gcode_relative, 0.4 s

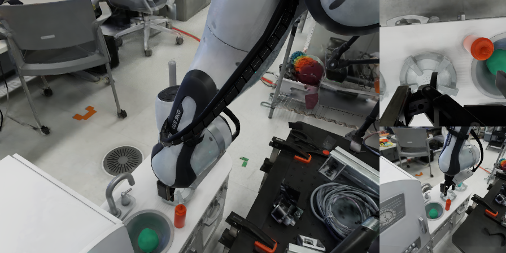R 548 67 131, -1 1 -100, -1 100 1, 76. Camera 264 426 808, 41 -60 -68, -82 -57 0

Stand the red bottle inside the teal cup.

G91 G1 X-5.3 Y15.0 Z-12.2 A0.0 B0.0 C0.0 S75.3
